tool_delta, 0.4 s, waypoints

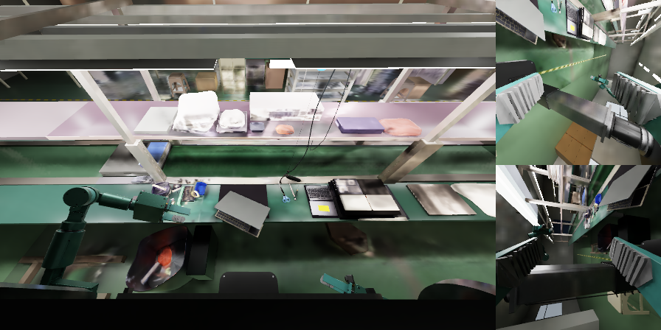R 291 745 57, -86 21 46, 24 97 1, 80. L -253 609 252, 86 51 -1, 51 -86 1, 80. Base. Camera 1203, 0 77 64, 100 0 0

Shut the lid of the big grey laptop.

R500500501500500500500 L499501500 B520502500
